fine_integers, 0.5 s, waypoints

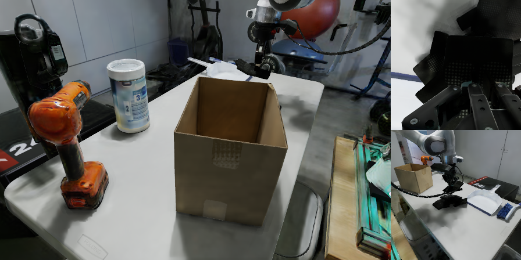R 516 -134 144, 2 -1 -100, -17 99 -1, 12. Camera 305 753 434, 39 -73 -56, -87 -49 3
51623,-13414,14430,-2612,31147,-181,1223

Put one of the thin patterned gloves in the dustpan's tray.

60073,-21543,22194,-2764,31287,44,293
